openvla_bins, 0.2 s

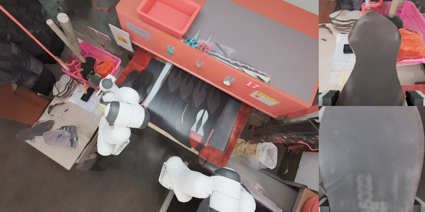R 472 682 1144, 1 21 98, 35 92 -20, 75. L -442 -157 1252, -38 -5 92, 54 -82 18, 78. Camera 1540, 0 -23 -97

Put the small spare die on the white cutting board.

125 140 139 128 127 131 112 145 123 128 129 128 132 122
